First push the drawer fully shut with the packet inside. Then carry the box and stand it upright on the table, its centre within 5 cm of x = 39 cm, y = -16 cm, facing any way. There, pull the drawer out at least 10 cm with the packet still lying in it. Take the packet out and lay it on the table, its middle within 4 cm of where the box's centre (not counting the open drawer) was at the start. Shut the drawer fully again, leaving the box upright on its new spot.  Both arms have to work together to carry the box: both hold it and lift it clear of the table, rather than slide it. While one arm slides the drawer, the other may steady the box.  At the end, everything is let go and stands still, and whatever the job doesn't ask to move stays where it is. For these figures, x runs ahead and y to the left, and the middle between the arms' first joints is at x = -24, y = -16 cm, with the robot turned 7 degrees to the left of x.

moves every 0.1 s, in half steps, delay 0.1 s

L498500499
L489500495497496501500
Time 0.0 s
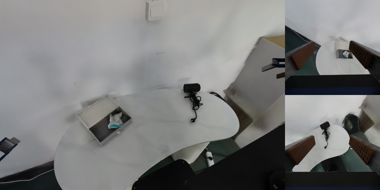C546 R646599379478583552593534484076 L402599289468563571565460565077

L480496491496490500500
L471492487495488502500
L463488485493486506500
L457482484492482507500
L452478485490480508500
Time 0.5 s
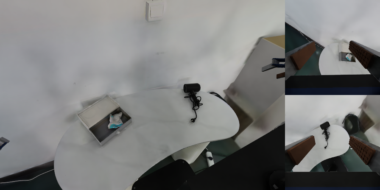C546 R646599379478583552593534484076 L395596287460564565560465572076

L451470486489478510500
L450464490490478513500
L451458497491478516500
L455454506491478516500
L463452518490482517500
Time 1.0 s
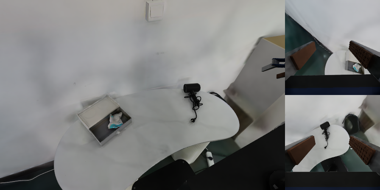C546 R646599379478583552593534484076 L384587285443563552549475584076

L470452532489484519500
L478456547489486519500
L489464563488490521500
L500474577490494522500
L513488592491496520500
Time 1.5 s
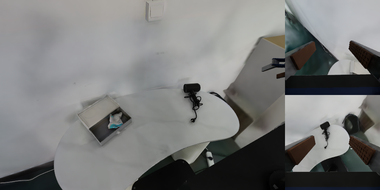C546 R646599379478583552593534484076 L377574296427556539540489591076

L527508605490500517500
L540530615489506515500
L551552618491508511500
L564576615491510509500
L576600612490514507500
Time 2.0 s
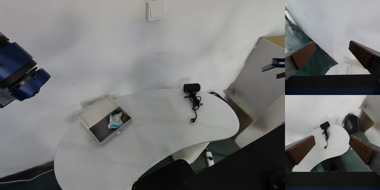C546 R646599379478583552593534484076 L387580328420547538543501590076

L587620604488516501500
L598638589488516497500
L607652573490516493500
L613660556489516491500
L618664536488516488500
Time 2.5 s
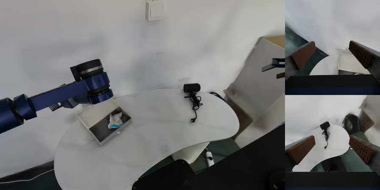C546 R646599379478583552593534484076 L413614352427552545556506583076

L620662518489516486500
L618656501490512484500
L616646487490510482500
L613634475490510482500
L603618468490508484500
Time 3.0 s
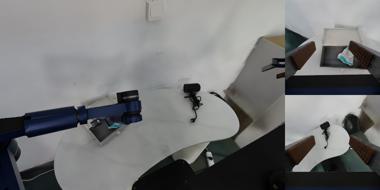C546 R646599379478583552593534484076 L445655354442566548566504575076

L591600465491506487500
L578582465492504488500
L560562470494502489500
L541542477495502491500
L522524486
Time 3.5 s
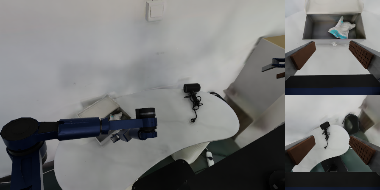C546 R646599379478583552593534484076 L466677346453576545570500572076

L504508495
hold
L495498502
L495498502
L493500501
L496500500
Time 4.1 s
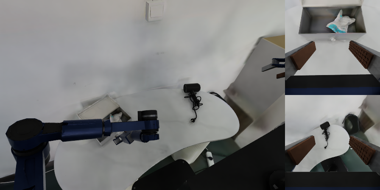C546 R646599379478583552593534484076 L469679345455577545570500571076

hold
hold
R489504504 L496510505500500500477
R477508507501496503500 L491520509500500500477
R477512507 L491524511500500500483
R477512507499496502500 L491526511
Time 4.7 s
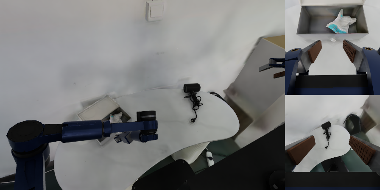C546 R643600380476582552592535486076 L467681346454577545570500571052

R477512507 L489526510
R475512506499498502500 L489524510
R488508503 L493514506
R488506503500498500500 L492512507500498500490
R480508506501496503500 L487514514500498500490
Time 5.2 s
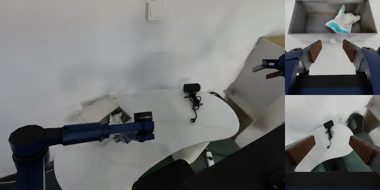C546 R637602381474582551592537489076 L465687349454577545570500572051

R477512507501496503500 L484516515500500500492
R475512506499496502500 L482516516
R487508505 L489510510
R487508505500498500500 L488504512
R478510505 L482502516
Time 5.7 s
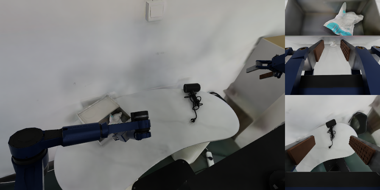C546 R632604383471581551592538492076 L462690353454577545570500572041

R477512507499496502500 L478502519
R477512507 L478502519
R477512507499498502500 L478502519
R488508503 L485502513
R488508503500498500500 L488500512
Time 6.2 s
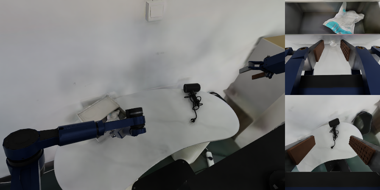C546 R626606385467580550591540495076 L457691357454577545570500572041

R480508506501496503500 L484500517
R477512507 L477500520
R477512507499496502500 L477500520
R478514505 L478498519
R477512507499496502500 L478498519
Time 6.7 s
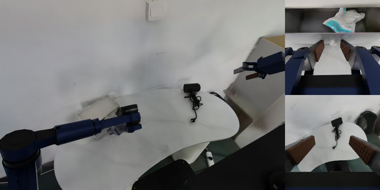C546 R620608387465579549591542498076 L453691361454577545570500572041

R477512507 L477500520
R482510505499498502500 L481500518
R482510505500496500500 L482500516
R477510507501496503500 L481500518
R475514506 L480498519
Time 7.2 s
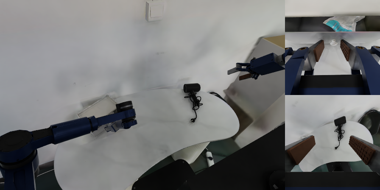C546 R613611389461578548590544502076 L447691366454577545570500572041

R477514507500496500500 L478498519
R477512507 L478500519
R477512507499496502500 L477500520
R477512507 L477498520
R482512505499498502500 L482498516
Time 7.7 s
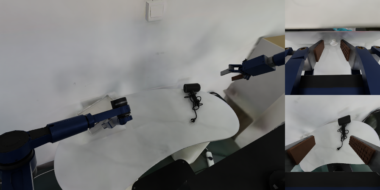C546 R607614390458578547589545505076 L442691372454577545570500572041

R491506500 L495490502
L506482492
L510478487
L513478486
L509480489
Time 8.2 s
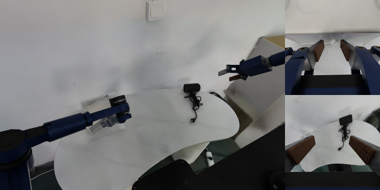C546 R605615391457577547589546506076 L442688371454577545570500572041

L504478491
L500476491
L499474493
L499474493
L499478493
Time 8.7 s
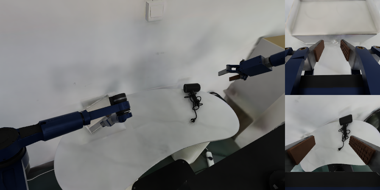C546 R605615391457577547589546506076 L443682369454577545570500572041

L496480494
L494482495
L495482497
L495484497
L495486497
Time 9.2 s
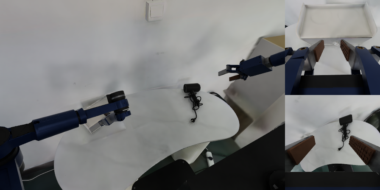C546 R605615391457577547589546506076 L442677367454577545570499572041

L495488497
L496488498
L496488498
L496490498
L496492498
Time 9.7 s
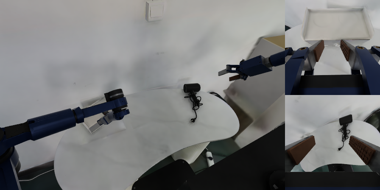C546 R605615391457577547589546506076 L441674367454577545570499572041

L496492498
L499492497
L498494499
L498494499
L498494499
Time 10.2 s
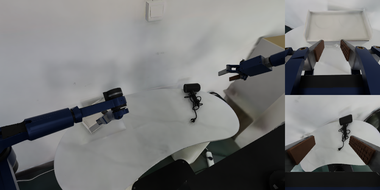C546 R605615391457577547589546506076 L440672366454577545570500572041

L498496499
L498496499
L498496499
L498494499
L499496497
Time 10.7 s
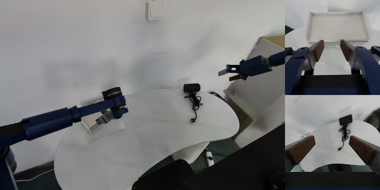C546 R605615391457577547589546506076 L440671366454577545570499572041

L498496499
L498496499
L498494499
L498494499
hold
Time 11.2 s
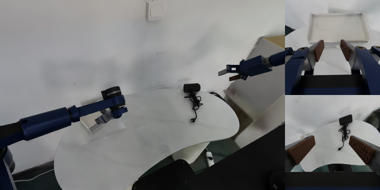C546 R605615391457577547589546506076 L440669366454577545570499572041

hold
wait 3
L491504500497500501500
L464510501490500498500
L433514502485498493500
L405514505483496488500
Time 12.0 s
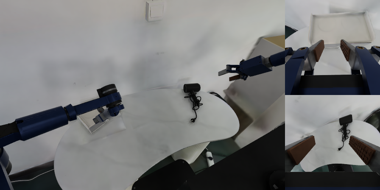C546 R605615391457577547589546506076 L437670366455579542570502571041

L389510506484496486500
L383500510491496487500
L389494511495498487500
L406490508498498490500
L439492503501496494500
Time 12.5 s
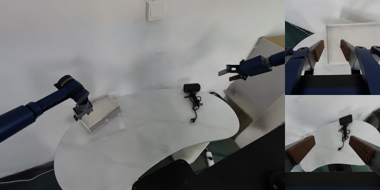C546 R605615391457577547589546506076 L408671369465588533570502571041

L476496500
L496500500
hold
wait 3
R500500504
R499494513503500499500
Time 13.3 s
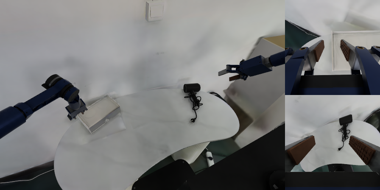C546 R605615391457577547589546506076 L403670369467589532569500572041

R497486525504502500500
R491480538
R488474550504502500500
R481470560506504501500
R473468569508502502500
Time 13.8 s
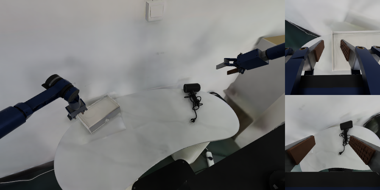C546 R603610399457576550589546506076 L403670369467589532569500572041

R465468576509500500500
R454468580509500500500
R437470584511500501500
R424476584510498502500
R410486582510494502500
